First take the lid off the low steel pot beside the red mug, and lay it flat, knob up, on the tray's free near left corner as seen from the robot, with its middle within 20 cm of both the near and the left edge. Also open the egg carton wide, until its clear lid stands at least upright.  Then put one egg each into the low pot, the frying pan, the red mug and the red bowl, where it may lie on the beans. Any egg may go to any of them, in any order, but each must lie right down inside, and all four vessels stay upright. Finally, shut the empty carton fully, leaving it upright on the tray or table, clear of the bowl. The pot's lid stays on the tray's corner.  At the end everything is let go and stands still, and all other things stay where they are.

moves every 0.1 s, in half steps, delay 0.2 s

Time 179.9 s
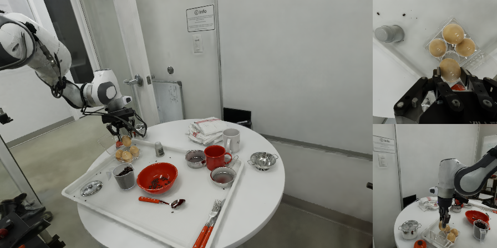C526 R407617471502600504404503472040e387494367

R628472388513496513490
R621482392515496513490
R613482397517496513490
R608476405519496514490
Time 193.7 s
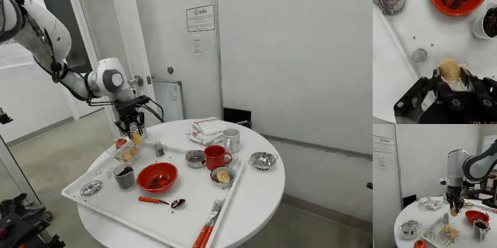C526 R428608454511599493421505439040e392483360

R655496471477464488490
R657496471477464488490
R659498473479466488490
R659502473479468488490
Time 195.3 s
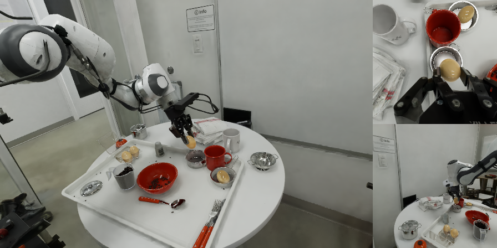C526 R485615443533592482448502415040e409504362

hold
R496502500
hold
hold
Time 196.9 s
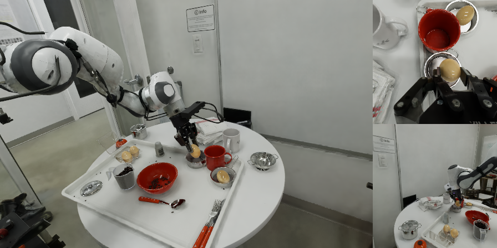C526 R489625438530593478447497415039e412511361

R513536511506496497490
R513520513504496496490
R511508513504498496490
R511502513504498496490
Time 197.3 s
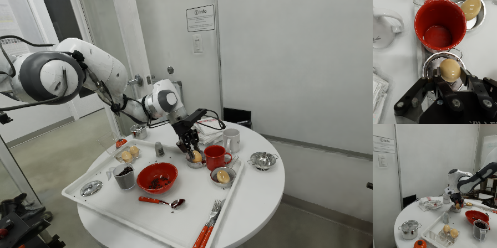C526 R490632437530593478447497415039e413516362

R509502511504498496515
R507504509504498496515
R507504507504498496515
R506504504502498496509
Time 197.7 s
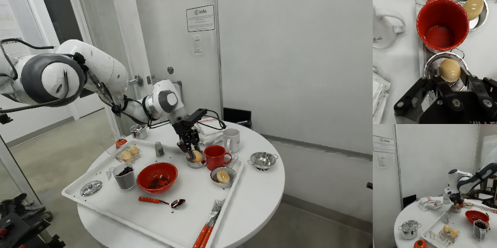C526 R491632438531593479447498415042e413517362

R504502500
hold
hold
hold
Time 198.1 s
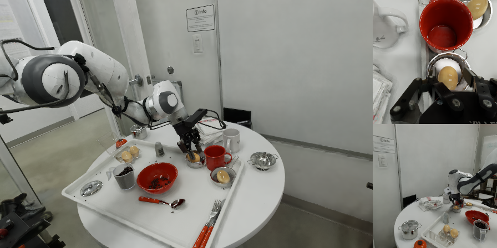C526 R491632439532593481448500414055e413518362

hold
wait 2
R490478503
R483458507
R475430508
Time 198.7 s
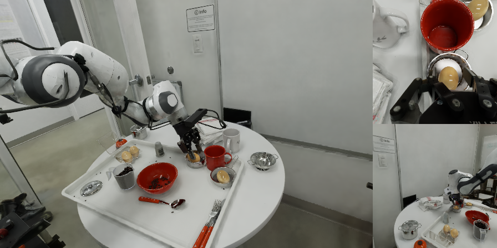C526 R492632439532593481449500414055e413517362

R467408507
R449384506500508504500
R432368502500512506500
R399392504503528510500
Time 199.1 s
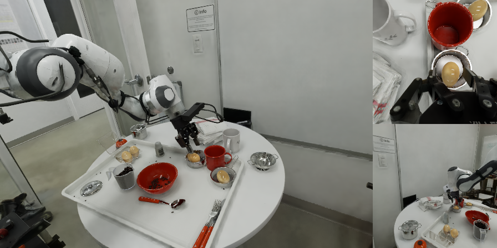C526 R490625443534593483450503414055e411512362

R371422507509542515500
R351460512512552519500
R344482513514558521500
R346492515514560521500
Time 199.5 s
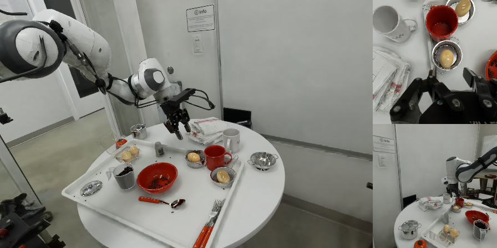C526 R479610448531594484439506421055e406501362

R352492518516562521500
R354490520516562519500
R356486522518562520500
R356484524518560520500
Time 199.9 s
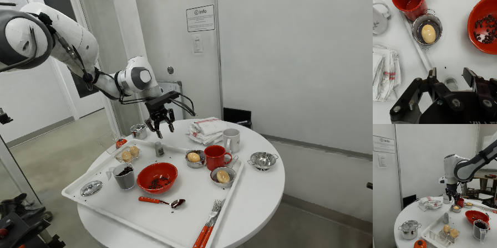C526 R458610453519597486419508443055e401496363

R355486528521560518500
R355498528521558518500
R353510528519556518500
R372530524515544515500
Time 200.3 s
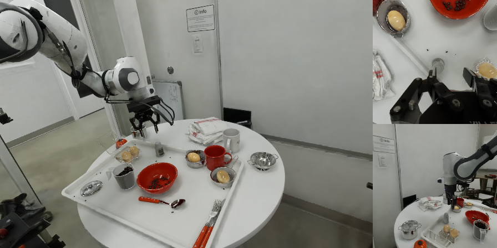C526 R438610459509599492405506470055e396492364

R390546519511532511500
R421550512507520509500
R441550511503512506500
R465534509502506506500
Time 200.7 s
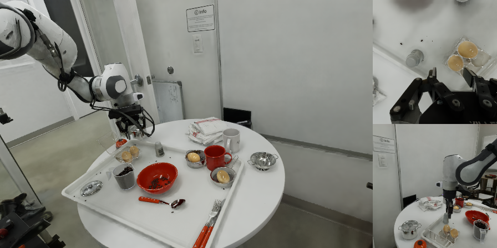C526 R420616463503600499400503491055e391491365

R479518508502504506500
R487504509502504506500
R489498511502504506500
R489496511503504506500
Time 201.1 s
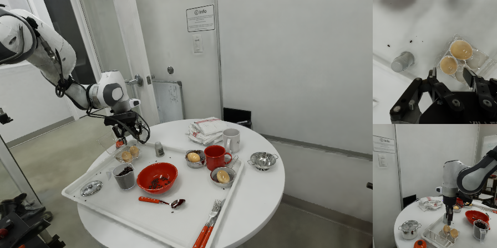C526 R415622463503600499400503494055e389493366

R489496511502502506500
R491496509
R493498507
R496500504
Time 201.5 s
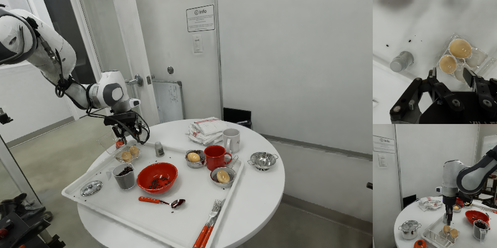C526 R414621464502600500400502495055e389493366

hold
R500504496
R502502496
R500500496
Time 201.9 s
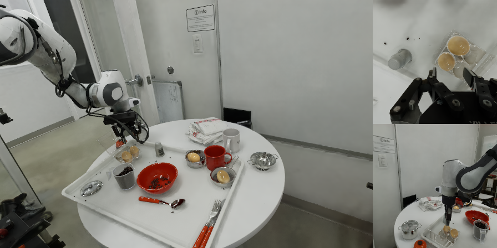C526 R414621465501600500400501495055e389493366

hold
hold
hold
hold
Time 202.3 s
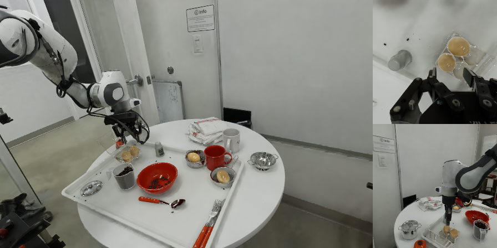C526 R414621464500600500400500495055e390494366

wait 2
R500518500500502500500
R498536500500504500500
R498550500
R500554504
R501552510504504498500
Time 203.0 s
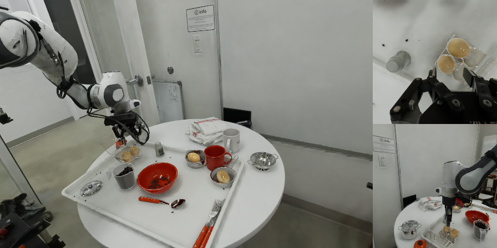C526 R413623464499600498400499495055e390495367

R503548514506504497500
R503534516506504497500
R505520514506504497500
R505508514506504497500
